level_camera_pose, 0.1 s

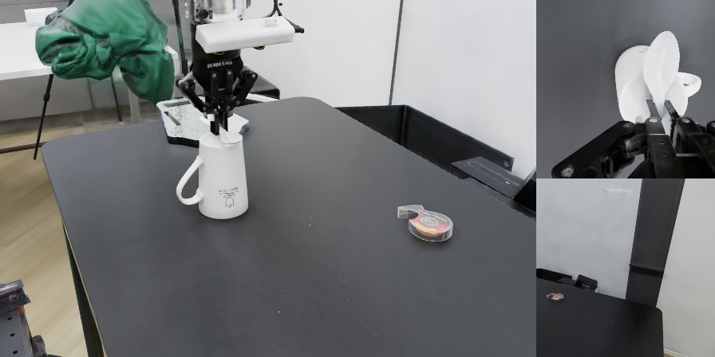R -79 329 811, -1 100 0, -86 -1 -50, 10. Camera 480, 0 46 89, 100 0 0
R480582453499600500414499450010

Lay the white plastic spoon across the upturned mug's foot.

R480584453500600499412500452000
